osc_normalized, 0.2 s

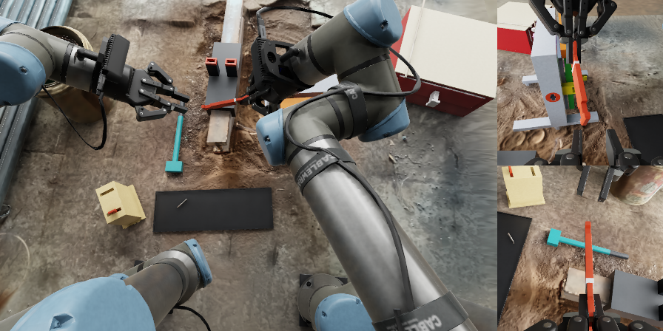R 463 -6 306, 3 64 -76, 96 19 20, 6. L 441 137 314, -1 -81 -58, -100 0 1, 24. Camera 159 -57 831, 27 6 -96, 8 -100 -4

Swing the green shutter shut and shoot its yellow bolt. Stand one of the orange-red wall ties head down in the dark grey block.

[0.159, 0.045, -0.004, -0.061, -0.302, 0.336, 0.99, 0.000, 0.006, -0.006, 0.000, 0.000, 0.000, 0.44]
